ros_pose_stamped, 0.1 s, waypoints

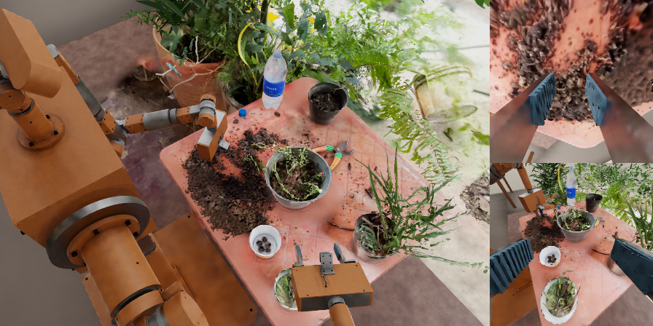R 386 -343 296, 44 75 -50, 86 -50 0, 88. L 409 196 44, 1 -2 -100, -82 -57 0, 33. Camera 67 -482 1189, 30 43 -85, 82 -57 0
right_pose: {position: {x: 0.3861, y: -0.3427, z: 0.2965}, orientation: {x: -0.751, y: -0.432, z: -0.433, w: 0.247}}
right_gripper: {position: 0.0880}
left_pose: {position: {x: 0.4092, y: 0.1956, z: 0.0445}, orientation: {x: 0.887, y: -0.461, z: 0.007, w: 0.006}}
left_gripper: {position: 0.0333}

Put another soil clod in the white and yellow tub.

right_pose: {position: {x: 0.3858, y: -0.3429, z: 0.2958}, orientation: {x: -0.748, y: -0.433, z: -0.436, w: 0.249}}
left_pose: {position: {x: 0.4143, y: 0.2198, z: 0.0494}, orientation: {x: 0.887, y: -0.462, z: 0.005, w: 0.004}}
left_gripper: {position: 0.0325}
